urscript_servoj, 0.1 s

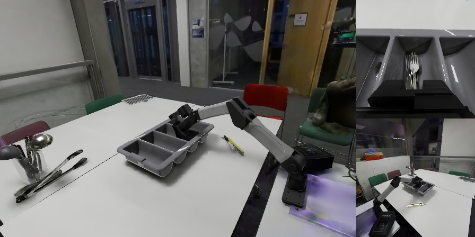R joints -7 148 124 -21 -5 -5, 630 -67 40, 71 0 -70, 0 -100 -1, 9. Camera 14 753 646, 55 -73 -41, -81 -58 -5
servoj([-0.1234, 2.5880, 2.1655, -0.3606, -0.0877, -0.0804])
rq_move(223)

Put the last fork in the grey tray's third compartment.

servoj([-0.1232, 2.5875, 2.1656, -0.3460, -0.0807, -0.0782])
rq_move(255)
